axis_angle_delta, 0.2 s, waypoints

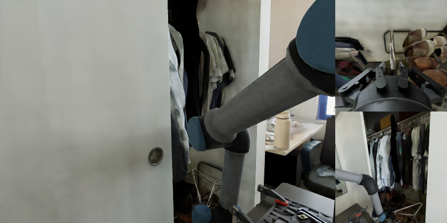R 596 -178 -233, 64 -77 -2, -2 1 -100, 46. Camera 30 474 405, 80 -59 -12, -60 -80 -3

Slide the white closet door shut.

position: -0.4 1.0 0.2; rotation: 0.68 -0.73 -0.04 0.2; gripper: 4.6
